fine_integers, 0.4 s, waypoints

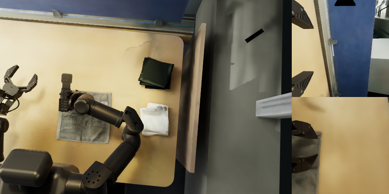R 410 33 77, 28 24 -93, 6 -97 -24, 44. L 509 246 168, 92 -34 -19, -35 -94 3, 108. Camera 249 -408 1435, 13 1 -99, 9 -100 0
41012,3273,7720,-28635,-301,-4213,4360,50871,24596,16797,22220,-3721,18225,10780

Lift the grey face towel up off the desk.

38728,9937,5039,-29526,34,-3168,4010,53811,26129,21533,19785,-5397,17838,10780
